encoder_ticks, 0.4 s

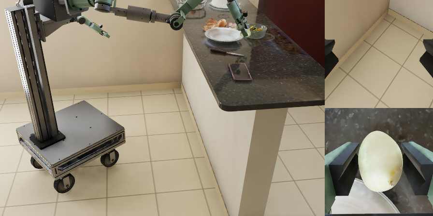R joints 152 -37 -62 -52 -7 103 17, 672 -919 82, 24 -45 -86, -89 -46 -1, 41. L joints 78 99 -93 -82 10 46 -18, 674 441 -321, 73 -2 -69, 0 -100 3, 75. Torso joints 672. Base. Head -48 26. Camera -945 -1965 789, 58 61 -54, 73 -69 0
3774,1625,1345,1455,1972,3226,2236,41,2938,3170,985,1114,2157,2568,1849,75,672,0,0,2048,1502,2344

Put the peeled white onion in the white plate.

3761,1561,1326,1306,1986,3336,2242,0,2938,3170,985,1114,2157,2568,1849,75,672,0,0,2048,1503,2344
